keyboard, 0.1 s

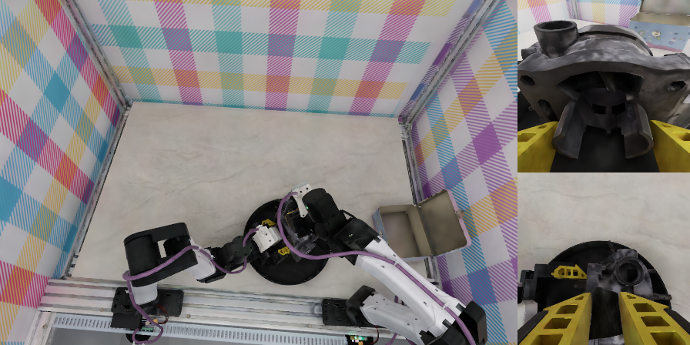R 114 820 319, -37 76 53, 86 7 50, 22. L 75 933 287, 81 32 48, 51 2 -86, 75. Camera 1000, 1 88 48, 100 -1 0

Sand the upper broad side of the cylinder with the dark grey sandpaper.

R> f2 s1 x5 L> x5
